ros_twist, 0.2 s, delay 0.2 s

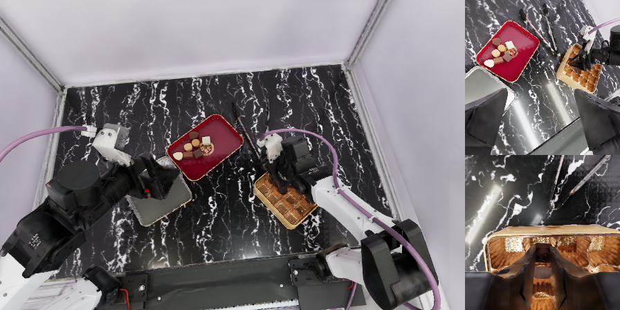R 290 -195 69, 51 34 -79, 57 -82 2, 21. L 234 105 331, 74 -54 -40, -41 -83 37, 87. Camera -19 -45 915, 41 -3 -91, -9 -100 -1

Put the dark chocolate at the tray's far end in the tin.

right_twist: {linear: {x: 0.003, y: -0.003, z: -0.002}, angular: {x: 0.02, y: -0.01, z: 0.00}}
right_gripper: {position: 0.036}
left_twist: {linear: {x: 0.000, y: 0.000, z: 0.000}, angular: {x: 0.00, y: 0.00, z: 0.00}}
left_gripper: {position: 0.087}
